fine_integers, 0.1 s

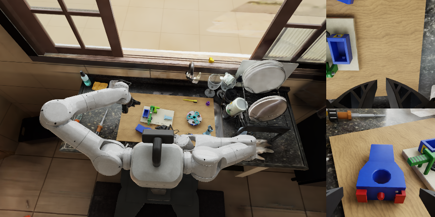R 235 47 58, 38 78 -49, 90 -43 1, 87. L 394 202 159, 28 -5 -96, 11 99 -2, 20. Camera -178 -25 1209, 47 2 -88, 6 -100 1
23461,4688,5833,-19732,-12461,-11530,8748,39401,20197,15860,1555,28548,-475,2042

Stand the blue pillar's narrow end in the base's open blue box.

23364,4783,5374,-19782,-12444,-11488,8786,39497,20668,15976,1506,28504,-408,1968
